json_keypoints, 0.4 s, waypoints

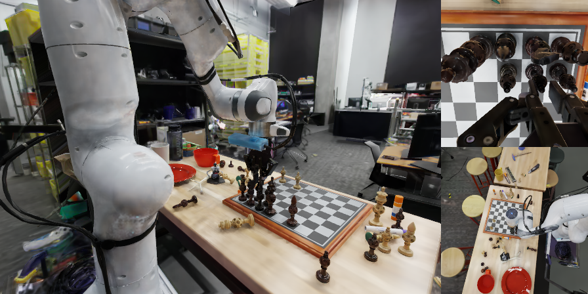R 465 50 92, -1 1 -100, 1 100 1, 19. Camera -97 -389 391, 64 73 -24, 75 -66 0
{"arm": {"points": [466.0, 49.5, 212.4, 464.4, 31.0, 92.3, 464.7, 69.8, 92.6]}}

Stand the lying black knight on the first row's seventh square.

{"arm": {"points": [454.4, 57.1, 277.0, 453.9, 37.5, 157.1, 454.0, 76.5, 157.0]}}
